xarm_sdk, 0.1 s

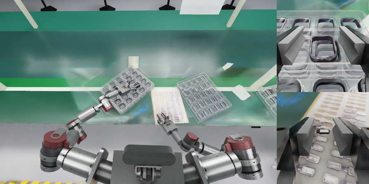R 388 -115 16, 79 37 -49, 41 -91 -1, 25. L 636 82 100, 64 -65 -40, -71 -70 0, 48. Camera -80 20 1209, 50 3 -87, 3 -100 -2
right.set_servo_cartesian([387.7, -115.2, 15.6, -178.8, -60.8, 23.5])
right.set_gripper_position(256)
left.set_servo_cartesian([636.3, 82.2, 100.3, 179.7, -66.1, -45.1])
left.set_gripper_position(497)

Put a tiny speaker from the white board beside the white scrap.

right.set_servo_cartesian([385.0, -116.3, 12.1, -178.9, -60.5, 23.6])
right.set_gripper_position(241)
left.set_servo_cartesian([636.3, 82.2, 100.4, 179.8, -66.1, -45.3])
left.set_gripper_position(506)
